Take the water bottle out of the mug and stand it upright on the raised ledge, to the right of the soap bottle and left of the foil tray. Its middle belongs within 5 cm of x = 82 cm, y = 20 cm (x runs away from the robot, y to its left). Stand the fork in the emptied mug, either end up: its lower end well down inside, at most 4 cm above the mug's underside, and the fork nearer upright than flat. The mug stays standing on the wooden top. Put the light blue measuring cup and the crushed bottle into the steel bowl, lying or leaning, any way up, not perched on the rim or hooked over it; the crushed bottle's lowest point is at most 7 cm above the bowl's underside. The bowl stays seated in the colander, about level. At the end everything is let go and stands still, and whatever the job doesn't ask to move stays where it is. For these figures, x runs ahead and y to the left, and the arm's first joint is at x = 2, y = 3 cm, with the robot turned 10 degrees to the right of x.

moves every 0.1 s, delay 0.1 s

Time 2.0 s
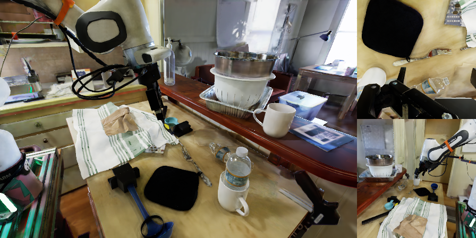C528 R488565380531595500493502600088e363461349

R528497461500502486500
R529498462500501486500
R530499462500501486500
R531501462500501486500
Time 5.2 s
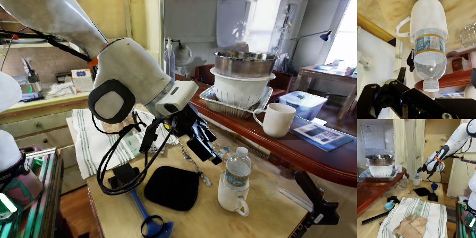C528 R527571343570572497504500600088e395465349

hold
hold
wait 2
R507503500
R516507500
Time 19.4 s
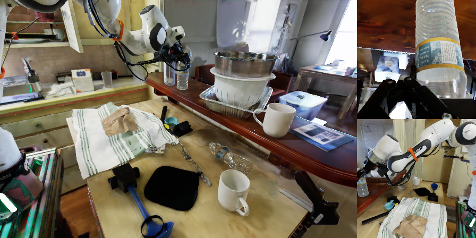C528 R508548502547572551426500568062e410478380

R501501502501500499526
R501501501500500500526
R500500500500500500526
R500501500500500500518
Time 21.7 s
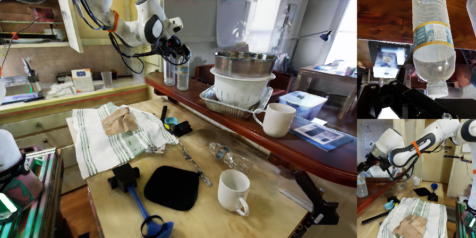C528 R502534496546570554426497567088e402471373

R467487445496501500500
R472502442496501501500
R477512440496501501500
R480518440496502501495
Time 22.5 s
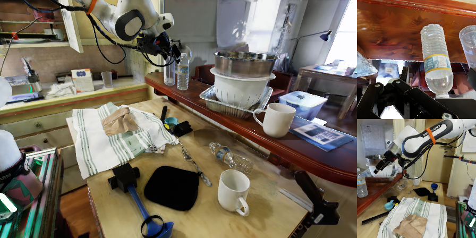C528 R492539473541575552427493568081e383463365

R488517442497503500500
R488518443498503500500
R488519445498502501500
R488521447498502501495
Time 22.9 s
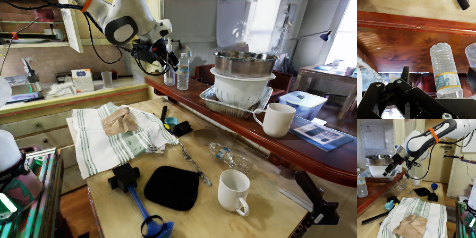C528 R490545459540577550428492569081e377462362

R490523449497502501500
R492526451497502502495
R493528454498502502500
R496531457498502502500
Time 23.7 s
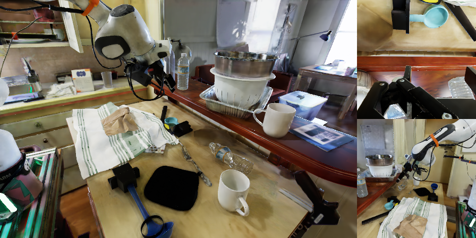C528 R488565438534581547431488571076e377462360

R513543474497502501500
R516545477497502500500
R518546479497502500500
R520546484498502500500
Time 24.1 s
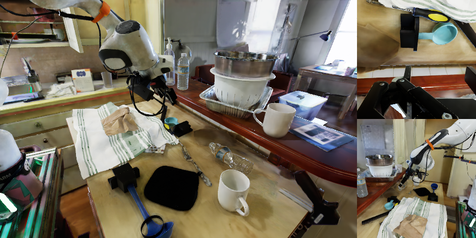C528 R489576433531583546431486571076e384463362

R522544488498502499500
R521532492498502498500
R521528495497502497500
R520524497497503497500
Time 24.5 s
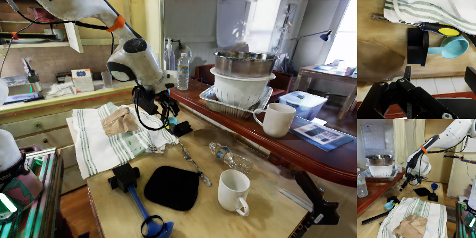C528 R493587432529584546431485571076e393465364

R518522498498503497500
R516520498498502497500
R515518498498502497500
R514514497498502497500
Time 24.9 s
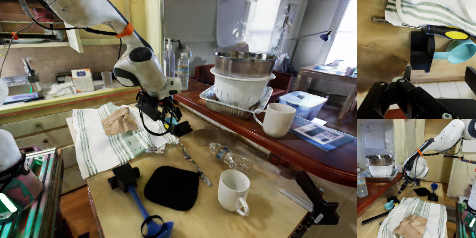C528 R495593433529584546432484571076e399468367

R512512497497502497500
R512510497497502496500
R511510496497502496500
R510510496498502496500
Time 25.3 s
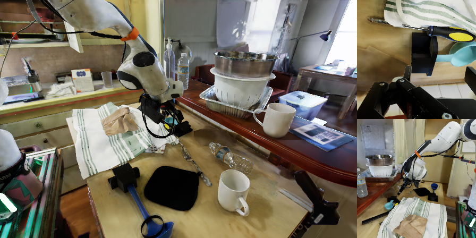C528 R497596435529584546432484571076e403470368

R510508495498502497500
R509506493497502497500
R509503491497503497500
R508502490497502497500
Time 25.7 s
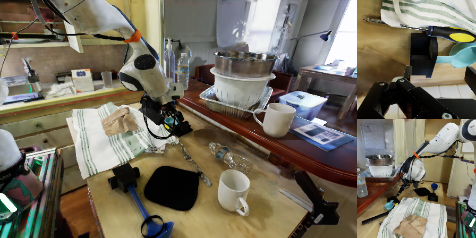C528 R497598436529584546432484571076e404471369

R508501490497502497500
R507501490497502497500
R506502492497502497500
R503502494
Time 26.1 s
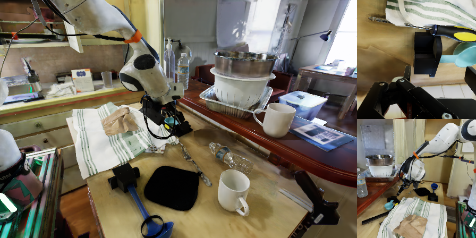C528 R499598434532584544433487573076e405471369

R501502497
hold
hold
hold
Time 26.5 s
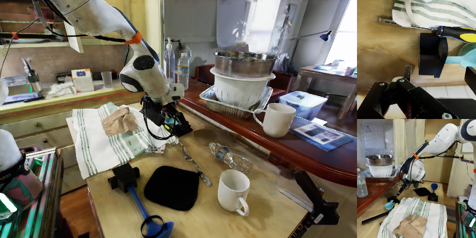C528 R499598433532584543433488573076e405472369

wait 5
R503508503500501500500
R506516506500503500500
R508523510500503500500
R511525512501503501500
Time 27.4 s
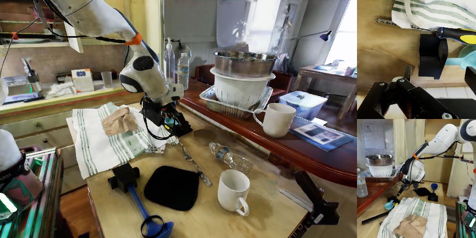C528 R499601434533585542433489574076e407473370

R511520511502503501500
R512517510502502501500
R512513509
R511511508
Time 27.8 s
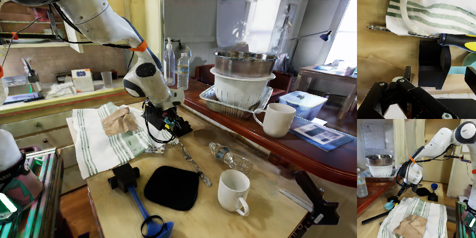C528 R501607437532585541434489574076e412477372

R510508507
R509507506
R508507506502502500500
R508507506502502500500
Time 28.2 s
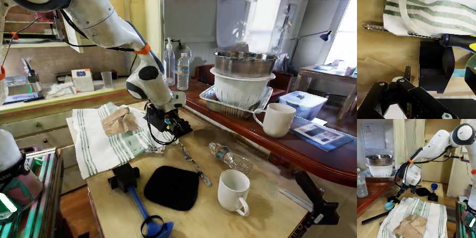C528 R502609438533585541434489574076e415479373

R508508506
R508507504
R507505503
R507502502
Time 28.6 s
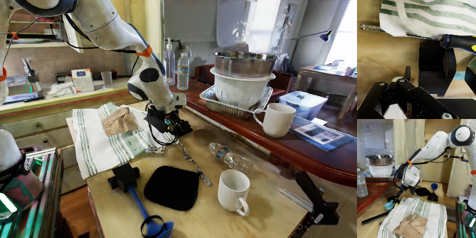C528 R503611439533585541434489574076e416480374

R506500501
R505499501
R504499501
R504500501
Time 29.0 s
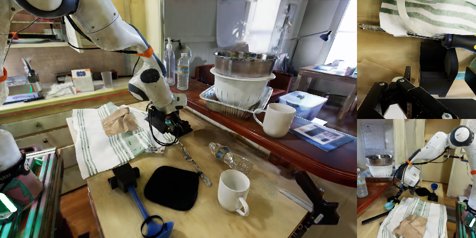C528 R504611439533585542435489575076e417481374

R503501501501501500460
R502501501501500500460
R500501501500500500460
R500500500500500500460
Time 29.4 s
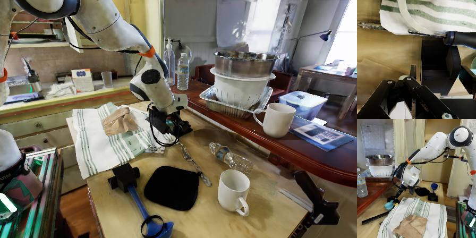C528 R504611440533584543435488575053e418481373

R499500500500500500460
R499499500500500500460
R499499500500500500460
R499499500500500500460
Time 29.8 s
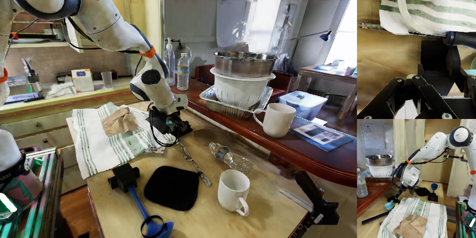C528 R504612440533584543435488575046e418481374

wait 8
R499491499
R499482499
R499472499
R497465499
R485455493
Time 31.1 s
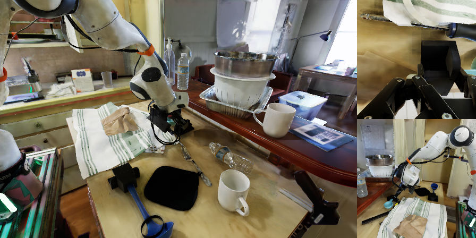C528 R507607440535584542435489575046e415479373

R473449486
R462442477
R454436470500499502490
R459430469498499501490
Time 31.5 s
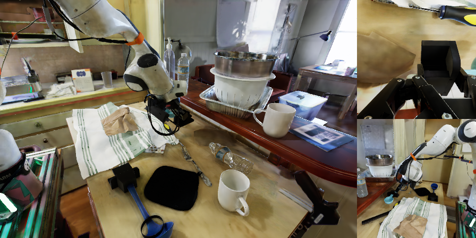C528 R503592437536583543435490575046e403471370

R465425470497498499490
R476423473496498497490
R484424476496497496490
R491426477495497496490
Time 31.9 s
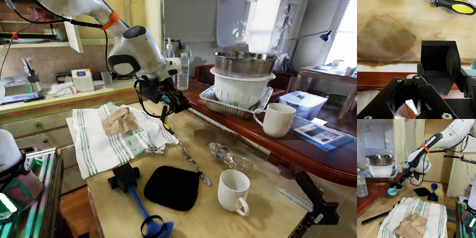C528 R499569431540582541432497573046e385463362

R496428477495498496490
R500429476494498496490
R502429477494498495490
R506429478494498495490
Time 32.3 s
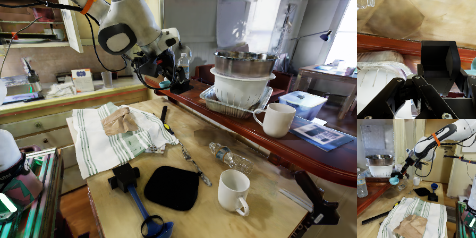C528 R501546427546580540429506570046e372461355

R509429478494499495490
R513430478494499496490
R516430477494500496490
R519431476493500496490
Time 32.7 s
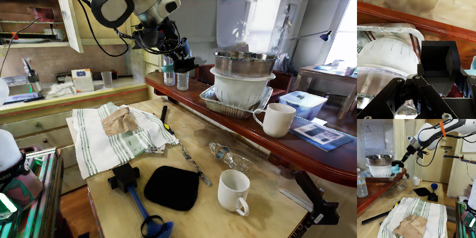C528 R505521422552577538428516567046e365461353

R522433475493500496490
R529436477493501496490
R535440478493501496490
R540452483493501497490
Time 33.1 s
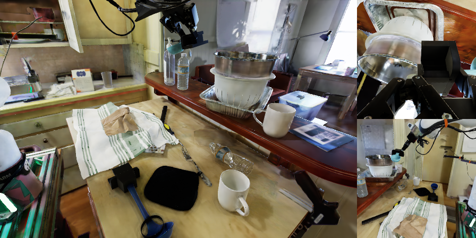C528 R512500417558574535429525566046e365461352

R546465488494501498490
R551479494494500499490
R554487497494500499490
R556494499494500500490
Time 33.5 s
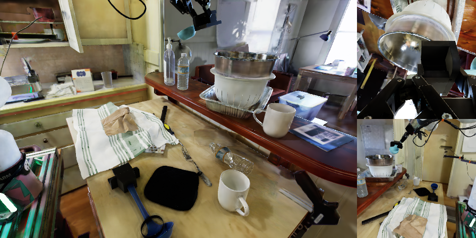C528 R523491417561572533430530565046e374461354

R557497500494500500490
R557500501494500500490
R556502502495500500490
R543504500495501501490
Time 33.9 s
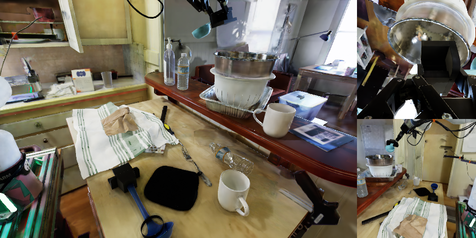C528 R536489419563571532430533563046e384462357

R539504499495501501490
R534504498495501501490
R531503498496501501490
R528503498496501501490
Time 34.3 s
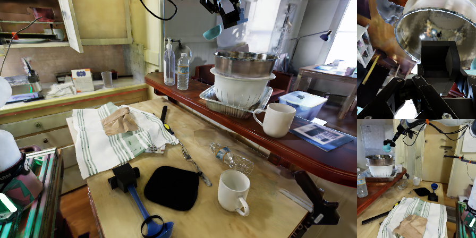C528 R545490421563571532430535563046e394465359

R525504497496501501490
R521504497496501501490
R519505496496501501490
R517505496496501502490
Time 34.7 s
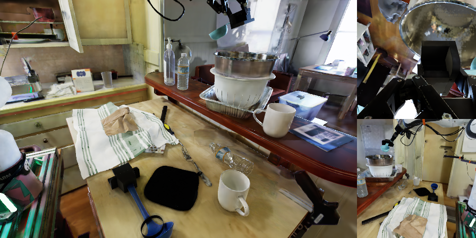C528 R550490422564570532430535563046e399467360

R516505496495501502490
R515505496495501502490
R513505496496501501490
R510506496496501501490
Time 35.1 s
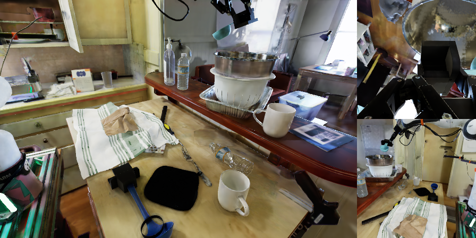C528 R553489422564570532430536562046e402468361

R508506496496501502490
R506505495496501502490
R505505495496501502490
R504506495496501502490
